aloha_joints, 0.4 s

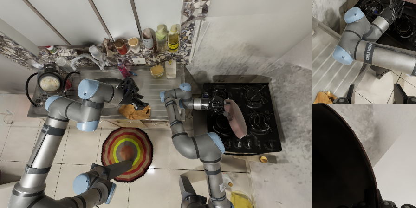R joints -64 -155 -45 -204 28 95, 698 -436 192, 9 -94 33, 55 32 77, 11. L joints -95 -91 -82 -79 62 32, 544 56 412, 23 -49 -84, -68 -69 22, 55. Camera 349 -131 1118, 26 16 -95, 24 -97 -10
[-1.652, -1.595, -1.430, -1.382, 1.085, 0.553, 0.63, -1.120, -2.713, -0.785, -3.559, 0.485, 1.665, 0.12]

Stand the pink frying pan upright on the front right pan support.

[-1.297, -1.588, -1.371, -1.629, 1.055, 0.764, 0.64, -1.120, -2.713, -0.785, -3.559, 0.485, 1.665, 0.00]
